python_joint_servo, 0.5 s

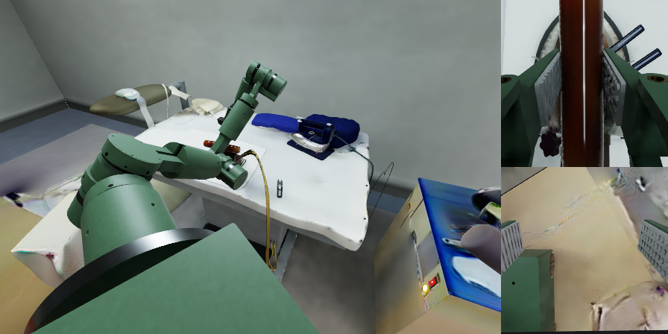R joints 122 -85 73 134 16 -145 -152, 368 -435 3, 30 1 -95, 1 -100 -1, 85. L joints -136 -69 88 -86 17 141 -94, 411 734 95, -23 34 -91, 83 56 0, 30. Torso joints 0. Base. Head 55 39. Camera 87 49 591, 44 64 -63, 82 -57 -1
right.servo_j([2.125, -1.491, 1.277, 2.341, 0.273, -2.534, -2.652])
right.gripper.move(0.085)
left.servo_j([-2.381, -1.202, 1.530, -1.504, 0.289, 2.453, -1.636])
left.gripper.move(0.030)
torso.move(0.000)
base.move(0.000, 0.000, 0.000)
head.move(0.966, 0.679)

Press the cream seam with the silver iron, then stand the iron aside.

left.servo_j([-2.425, -1.117, 1.518, -1.496, 0.264, 2.477, -1.564])
left.gripper.move(0.000)
